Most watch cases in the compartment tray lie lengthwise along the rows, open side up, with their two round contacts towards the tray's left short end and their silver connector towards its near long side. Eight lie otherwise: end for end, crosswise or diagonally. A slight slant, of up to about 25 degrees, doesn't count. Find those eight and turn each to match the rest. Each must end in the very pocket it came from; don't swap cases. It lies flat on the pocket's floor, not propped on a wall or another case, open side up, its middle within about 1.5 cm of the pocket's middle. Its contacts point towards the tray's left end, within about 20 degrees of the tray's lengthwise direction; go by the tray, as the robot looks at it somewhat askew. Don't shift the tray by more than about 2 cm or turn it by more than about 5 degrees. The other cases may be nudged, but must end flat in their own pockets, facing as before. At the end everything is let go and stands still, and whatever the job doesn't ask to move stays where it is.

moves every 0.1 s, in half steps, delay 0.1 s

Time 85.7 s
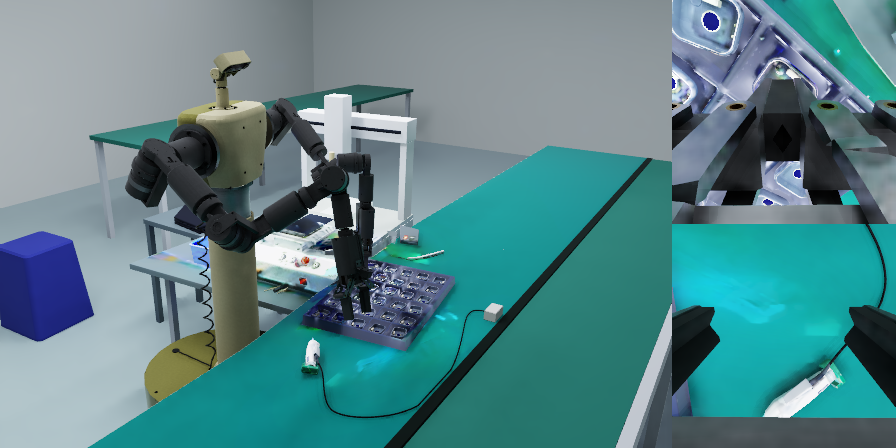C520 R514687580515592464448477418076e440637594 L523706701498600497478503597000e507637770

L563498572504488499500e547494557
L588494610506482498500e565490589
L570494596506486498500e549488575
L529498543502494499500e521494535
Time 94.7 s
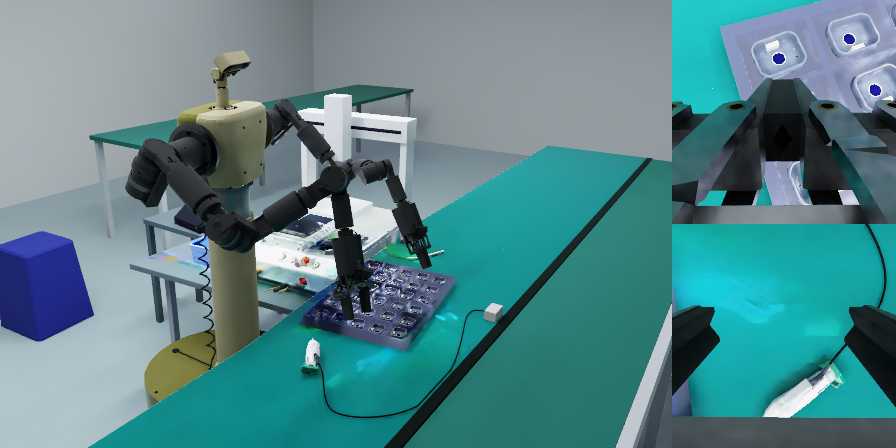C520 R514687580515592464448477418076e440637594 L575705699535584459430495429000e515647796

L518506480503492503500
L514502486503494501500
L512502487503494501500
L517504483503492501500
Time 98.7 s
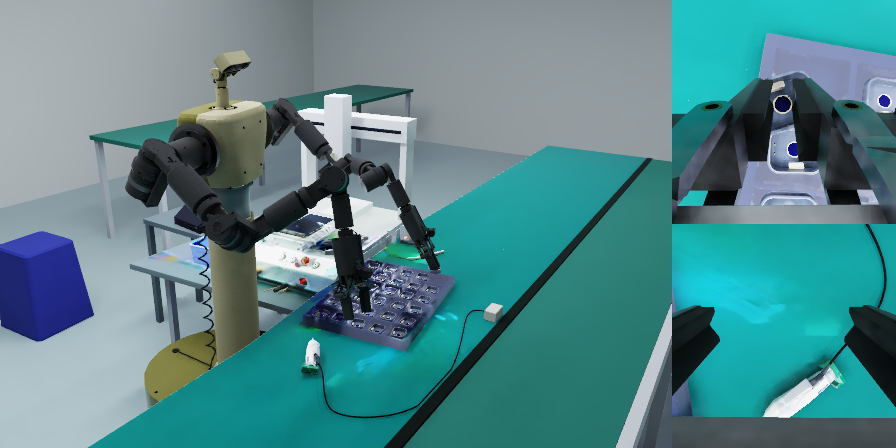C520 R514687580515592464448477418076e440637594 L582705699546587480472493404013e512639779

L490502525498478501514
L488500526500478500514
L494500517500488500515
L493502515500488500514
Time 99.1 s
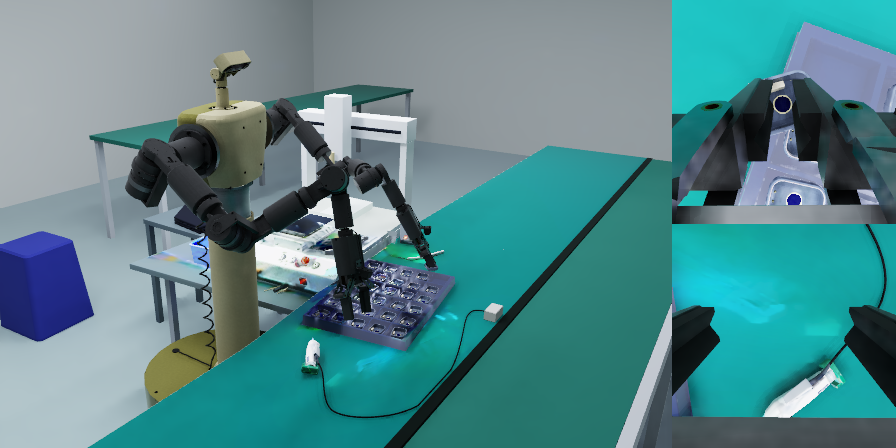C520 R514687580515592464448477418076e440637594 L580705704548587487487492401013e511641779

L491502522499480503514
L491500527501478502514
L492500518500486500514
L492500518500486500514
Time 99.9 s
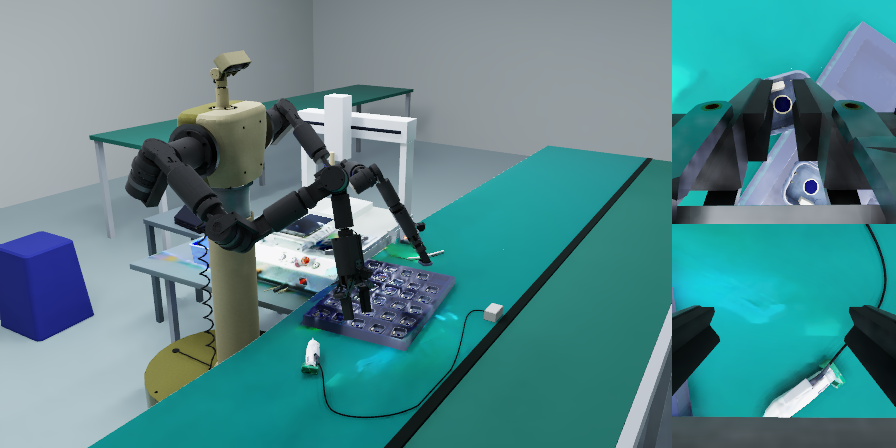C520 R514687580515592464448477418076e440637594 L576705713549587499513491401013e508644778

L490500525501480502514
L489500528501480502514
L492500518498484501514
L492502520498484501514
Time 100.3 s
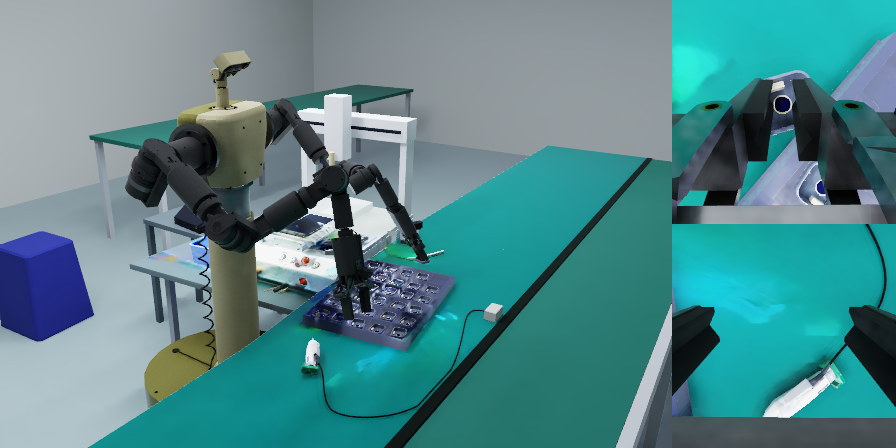C520 R514687580515592464448477418076e440637594 L574705718548587506527491404013e507644777

L490500525500480500514
L490500525500478500514
L494500513500486500514e506490500
L495506515501486502514e506490500
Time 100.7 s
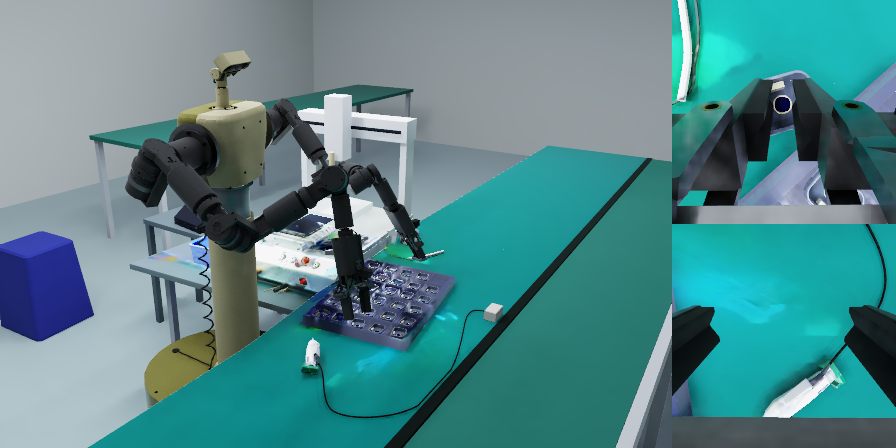C520 R514687580515592464448477418076e440637594 L572705723547588512541490409013e506644776

L493508522498478501514
L489510523498476501514
L489510523498476501514
L490510525499472503514
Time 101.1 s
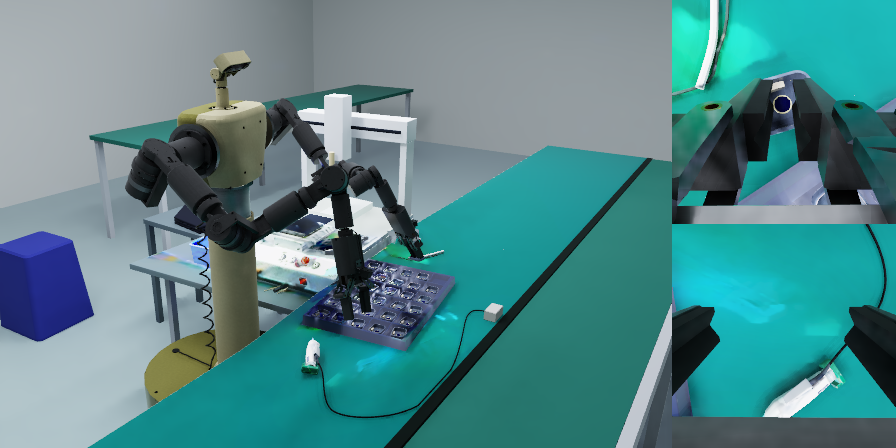C520 R514687580515592464448477418076e440637594 L571707727544588518555490417013e506643774

L492508518501478502514e505482490
L495506515500476500514
L494508519498470501514
L493504511498482501514
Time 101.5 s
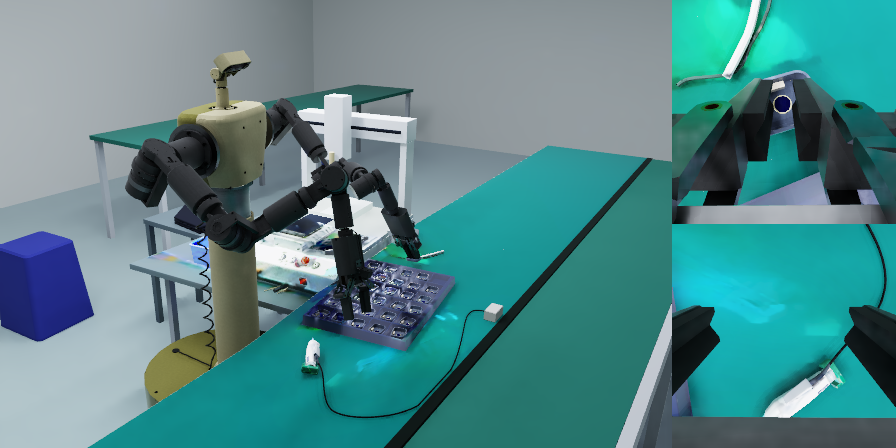C520 R514687580515592464448477418076e440637594 L568709732538589526571490430013e506640772

L498504501500496500514
L500508500500498500514e506490500
L498514501500498500516e507492502
L500514500500500500516
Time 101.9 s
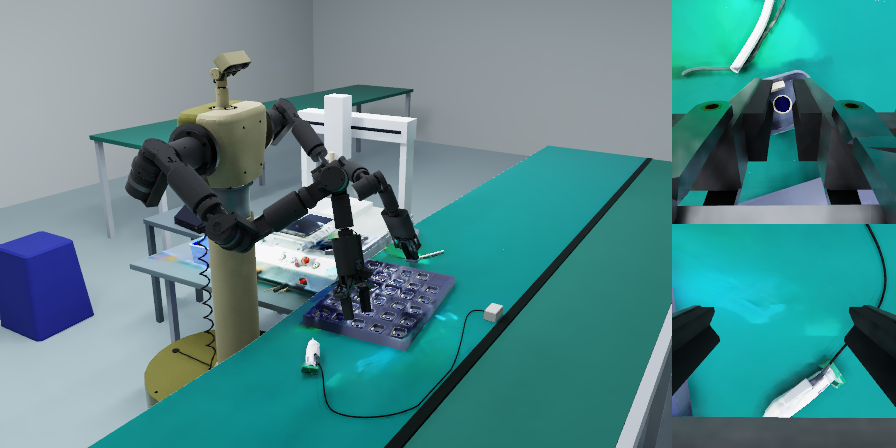C520 R514687580515592464448477418076e440637594 L568711732537589528575490434013e506639771

L502512499500500500516
L500510500500500500516
L500510500500500500516
L500506500500500500496
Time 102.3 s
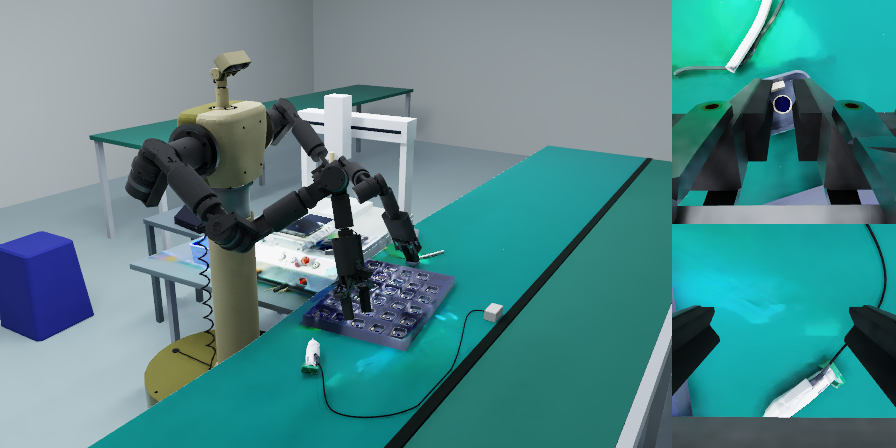C520 R514687580515592464448477418076e440637594 L568713732537589528575490434013e506639771

hold
hold
hold
hold
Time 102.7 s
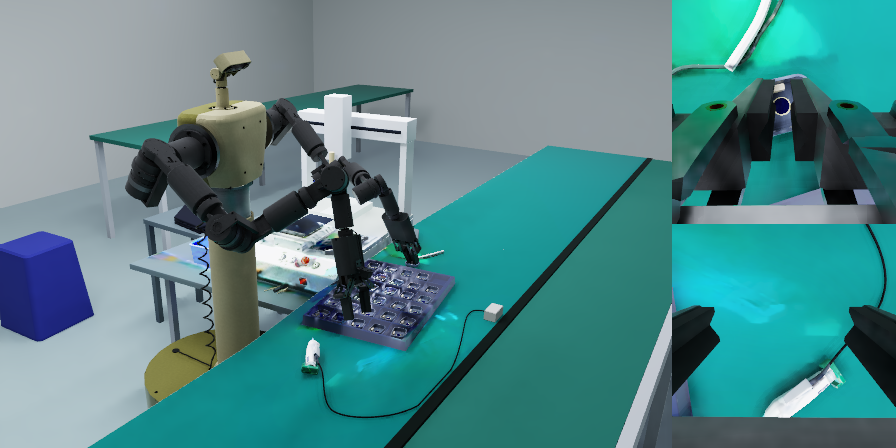C520 R514687580515592464448477418076e440637594 L568713733536589528575490434010e506639771

hold
hold
L500494500500500500490
L500488500500500500490
L501482502
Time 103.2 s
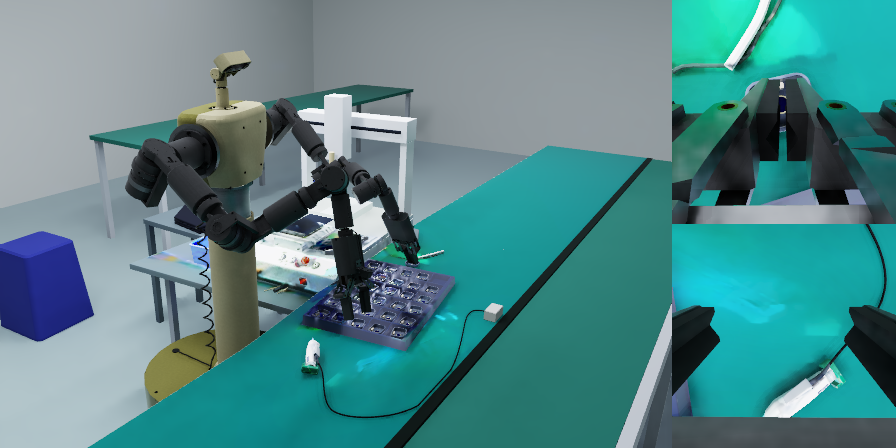C520 R514687580515592464448477418076e440637594 L568713732537589528575490434004e506639771

L501480502
L500480500
L500480500
L500488500
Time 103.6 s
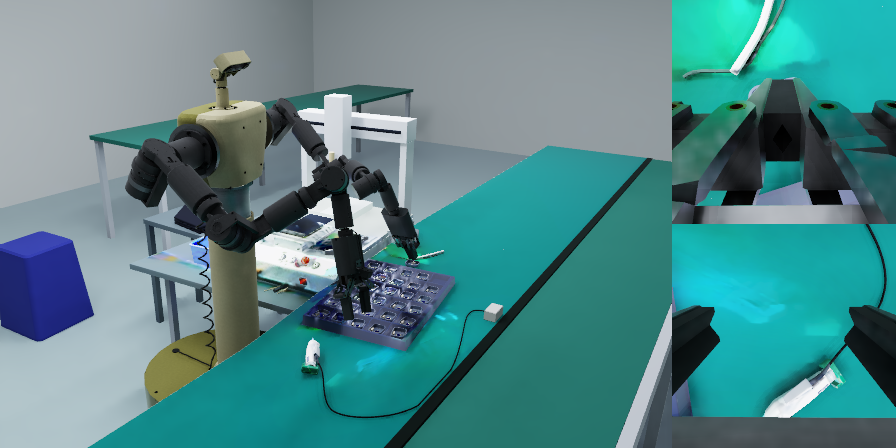C520 R514687580515592464448477418076e440637594 L568709732537589528574490434000e507638771

hold
hold
hold
L501494504502518499500
L505490507502534499500
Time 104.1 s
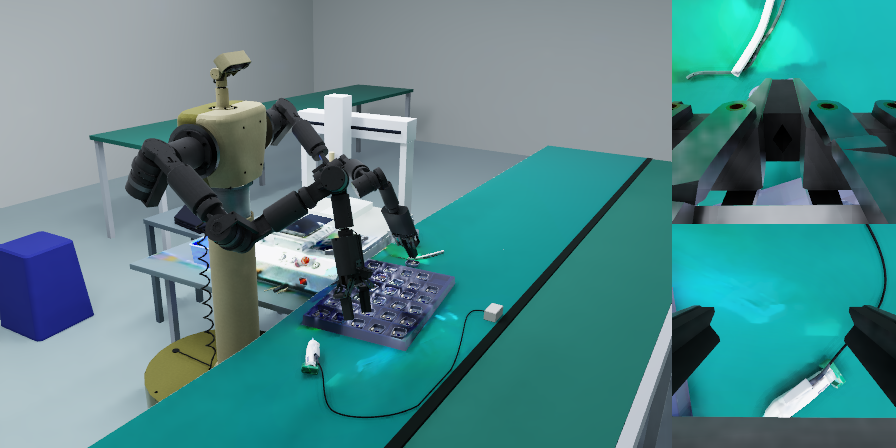C520 R514687580515592464448477418076e440637594 L568707732538589526572489432000e508638772

L506494511502536499500
L504494511502536499500
L504496511502536499500
L504502511502536499500
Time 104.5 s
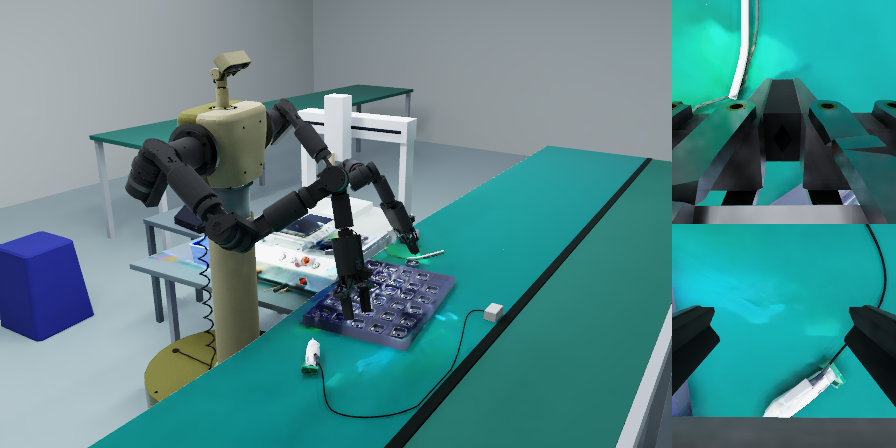C520 R514687580515592464448477418076e440637594 L569705733544588516551490414000e511645784

L504502511500536500500e498540552
L504502511500536500500e490542548
L503504509502536499500
L503502509502536499500
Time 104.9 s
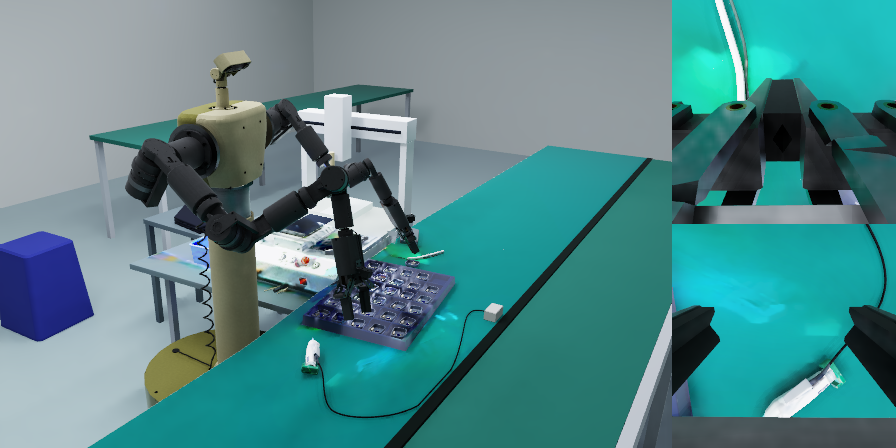C520 R514687580515592464448477418076e440637594 L570705735547588504524491403000e511652795

L505498509499536498500
L503502509502536499500e492524548
L503502509502538499500e489524545
L503502507500536500500
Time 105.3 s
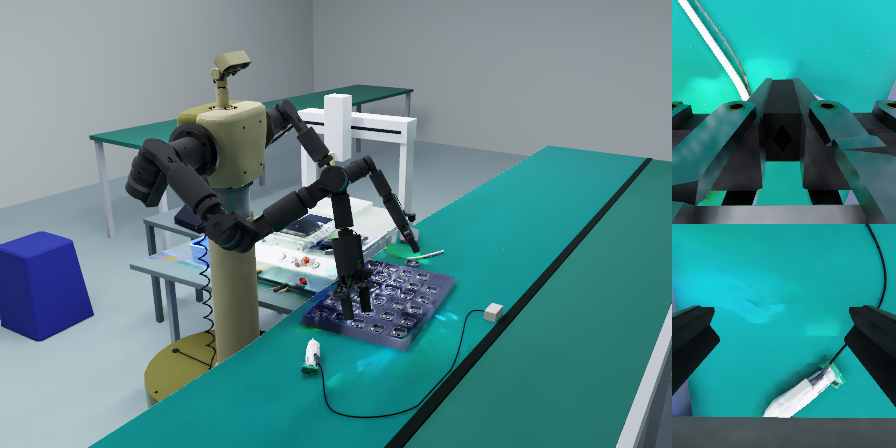C520 R514687580515592464448477418076e440637594 L571705737547588491494493400000e512655807

L503500507500536500500
L503500507500536500500
L503502507502536499500e500500547
L503502507502536499500e501498542
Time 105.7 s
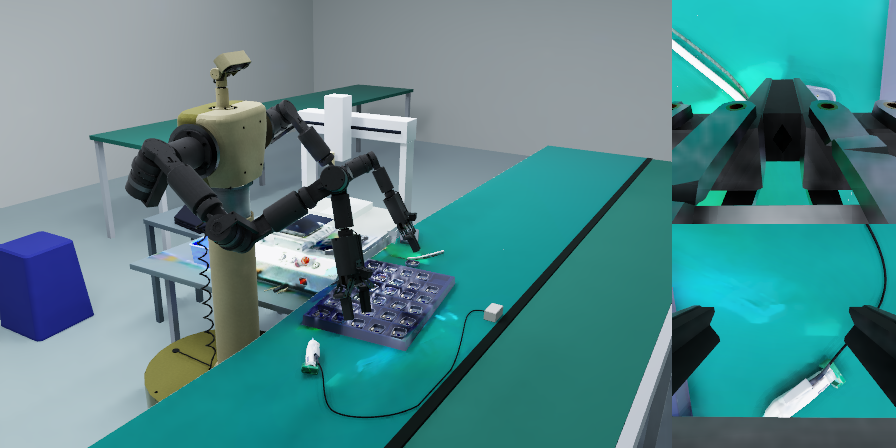C520 R514687580515592464448477418076e440637594 L572705738543588479466494406000e513655818

L503500507500536500500
L503500507500534500500
L501500504500520500500
L501500502500518500500
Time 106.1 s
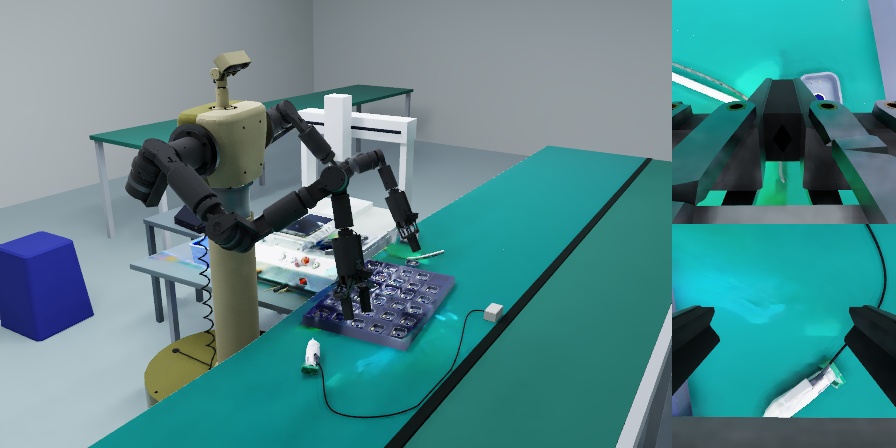C520 R514687580515592464448477418076e440637594 L572706740536588469443495418000e514653827

L501500502502528499500
L501500504500522500500
L501500504500522500500
L501500504502530499500
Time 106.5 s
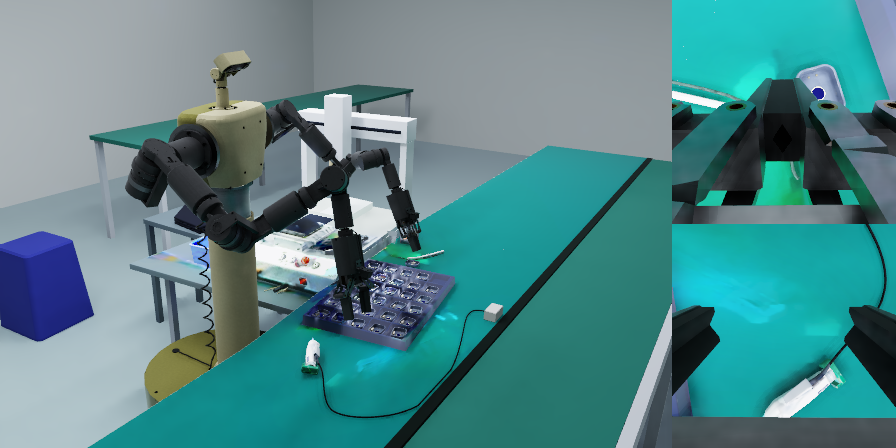C520 R514687580515592464448477418076e440637594 L572706740530588463429495430000e516651831

L501498504500520500500
L501498502500522500500
L501500502502534499500
L501498504500536500500
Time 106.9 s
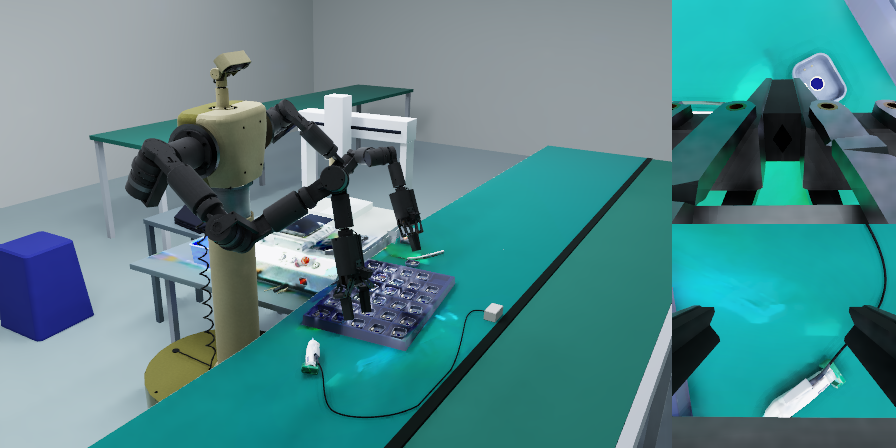C520 R514687580515592464448477418076e440637594 L572706740523588459416497447000e517647835

L499498503500536500500
L499500503501536502500
L501498502501536502500
L500496500500536500500
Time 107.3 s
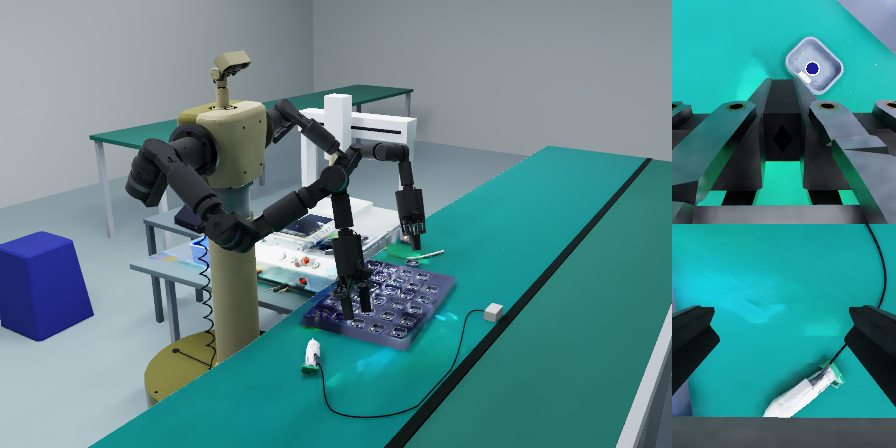C520 R514687580515592464448477418076e440637594 L572706741510589455404497473000e520641835

L500498500500536500500
L500500500503534501500
L500498500503534501500
L499496498500536500500
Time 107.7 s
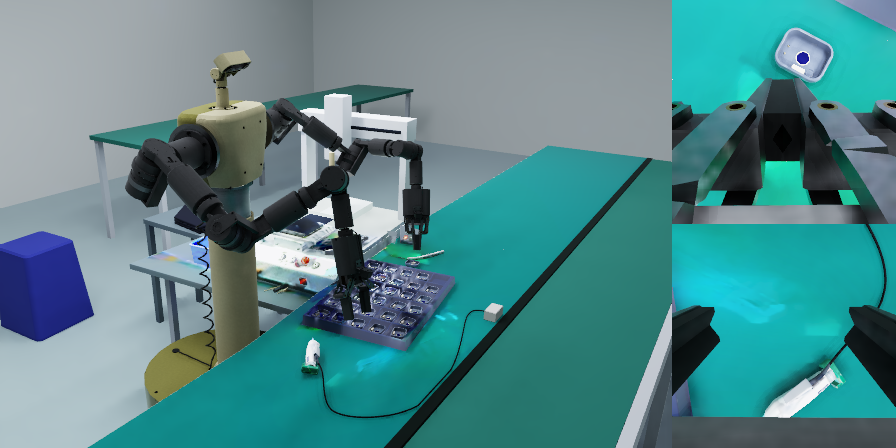C520 R514687580515592464448477418076e440637594 L572706742497589455400498502000e524635829

L499496498500536500500
L499498496500536500500
L497496497500536500500
L497496497501518502500
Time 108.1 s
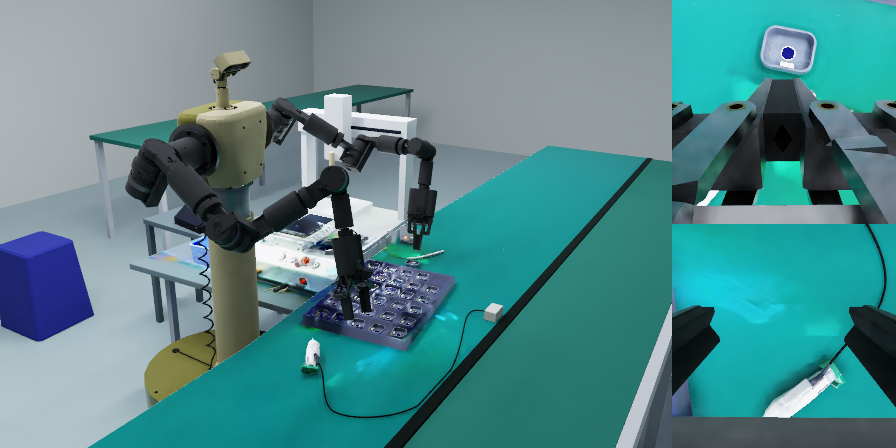C520 R514687580515592464448477418076e440637594 L572706742485589458405498530000e527629820

hold
hold
hold
hold
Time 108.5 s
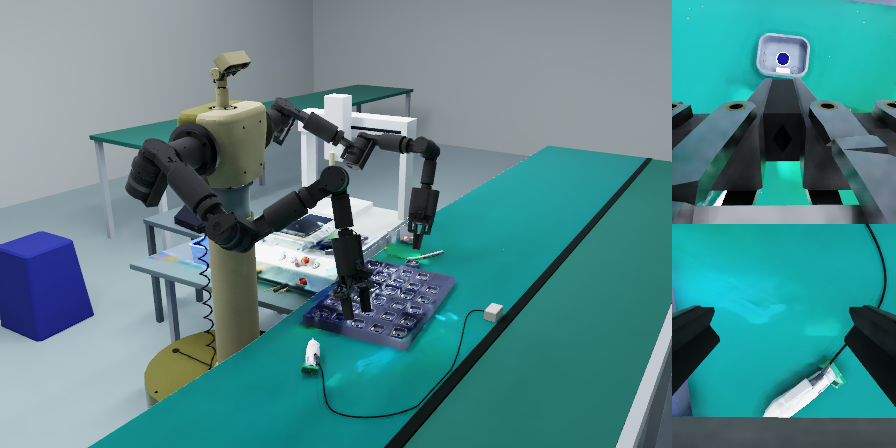C520 R514687580515592464448477418076e440637594 L572705741482589458406498535000e527626815

L496504489496502500500
L492508478491504499500
L490510478492504501500
L490510478490504502500
L488508474489504500500
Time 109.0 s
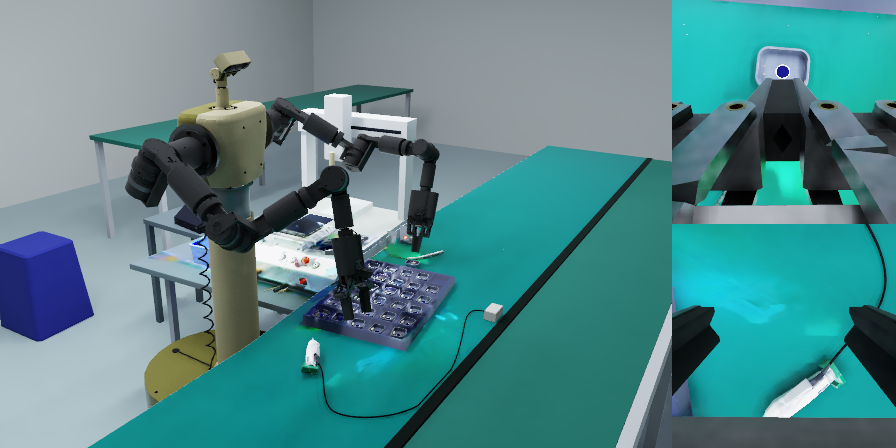C520 R514687580515592464448477418076e440637594 L570707738481587454407500537000e527628815

L489508476490504502500
L490512480
L493514481
L491512482
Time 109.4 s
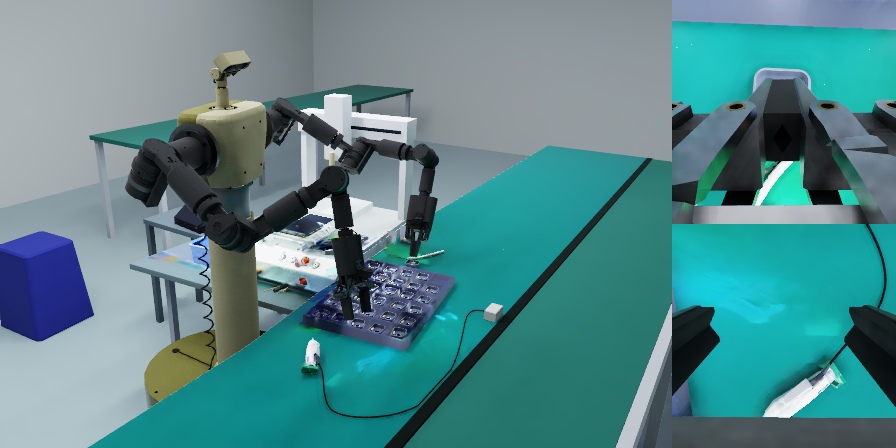C520 R514687580515592464448477418076e440637594 L568709734479584450408501539000e526630814

L494508489
L499512496
L499516498
L500512500
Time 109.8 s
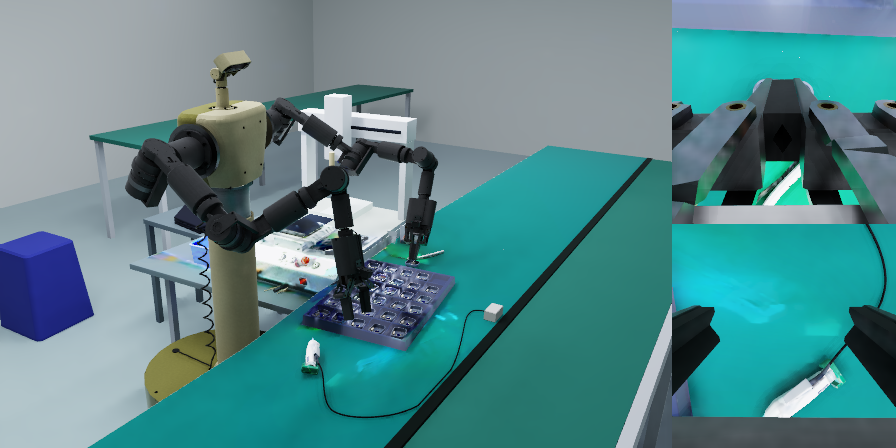C520 R514687580515592464448477418076e440637594 L567711731479584449408501539000e525631812

L500510500
L500510500
L500508500500500500528
L500504500500500500528
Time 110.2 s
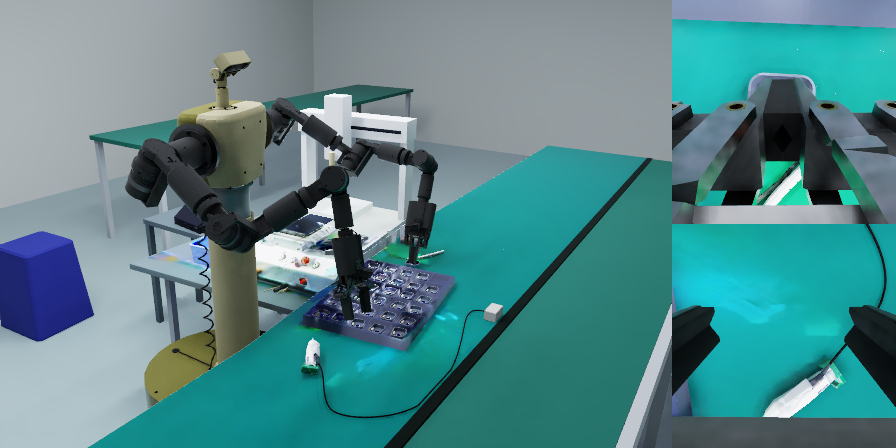C520 R514687580515592464448477418076e440637594 L567713731479584450408501539002e525632811

L499500498500500500524
L499498498500500500510
L500488500500500500510
L500476500500500500510
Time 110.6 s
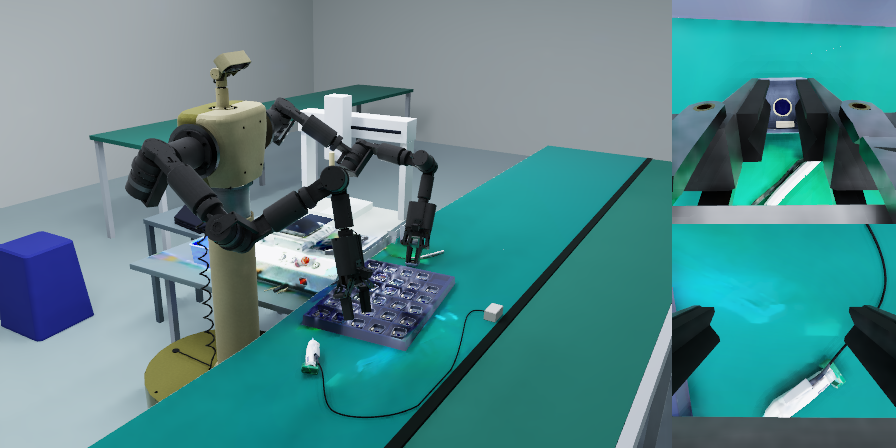C520 R514687580515592464448477418076e440637594 L567713731479584449408501539017e525632811

L500472500499500498510
L500472500500500500510
L502480499500500500510
L500496500500500500510
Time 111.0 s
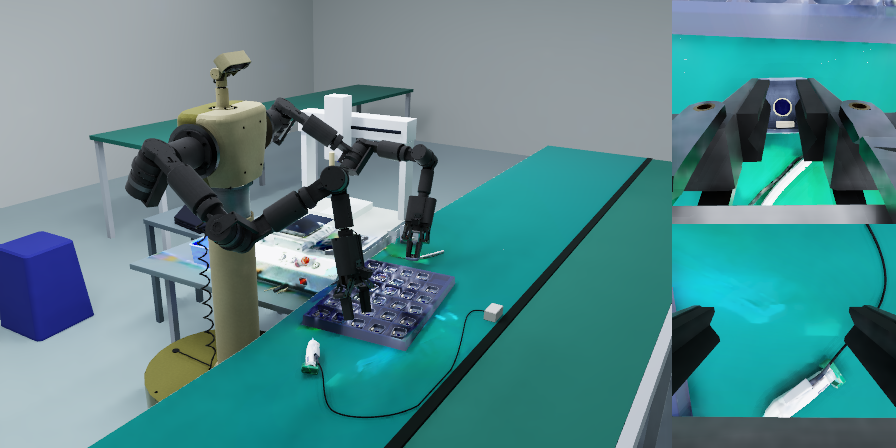C520 R514687580515592464448477418076e440637594 L567708731479584449408501539017e526631813

L500500500500500500510
L500500500500500500510
L500498500500500500510
L499498498500500500510
L504492492500486500510
L507484485500472500510
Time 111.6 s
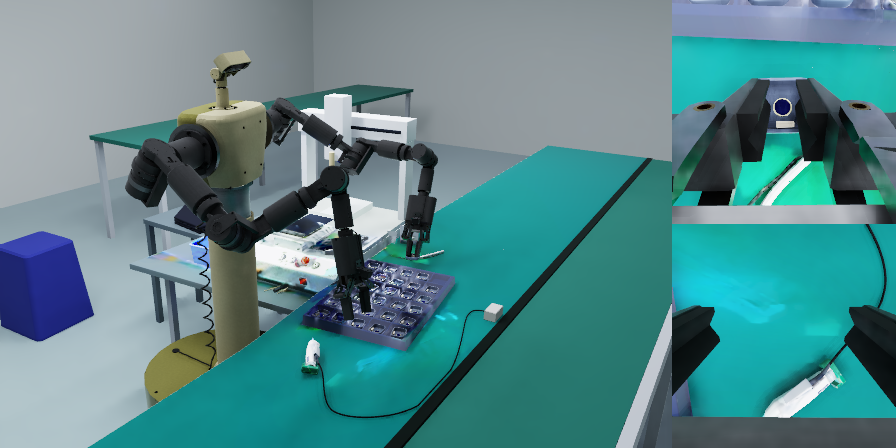C520 R514687580515592464448477418076e440637594 L567708731479584449408501539017e526631813

L504488488499480498510
L505496485500478500510
L511496477498470501510
L507498485497480499510
